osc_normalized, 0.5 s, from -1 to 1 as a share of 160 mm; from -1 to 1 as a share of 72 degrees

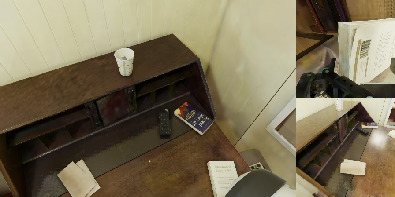R 143 -405 -18, 71 -27 -66, 59 -29 75, 89. Camera 148 -2 897, 57 -28 -77, -44 -90 0

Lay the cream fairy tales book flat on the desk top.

[0.002, 0.001, 0.002, 0.002, 0.002, 0.003, -1.00]
